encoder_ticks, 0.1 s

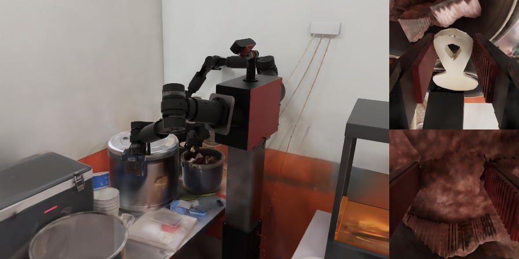R joints -7 66 119 52 -18 34 41, 538 -287 95, -1 -1 -100, -49 -87 1, 56. L joints 21 91 -2 -100 -18 78 83, 339 -112 234, 49 -46 -74, 59 80 -10, 32. Camera -763 1386 1045, 55 -76 -34, -81 -59 0
1973,2795,3402,2635,1844,2438,2511,56,2288,3084,2025,913,1847,2931,2989,32

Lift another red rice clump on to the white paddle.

1972,2795,3403,2634,1844,2437,2510,56,2290,3090,2029,920,1856,2933,2982,0
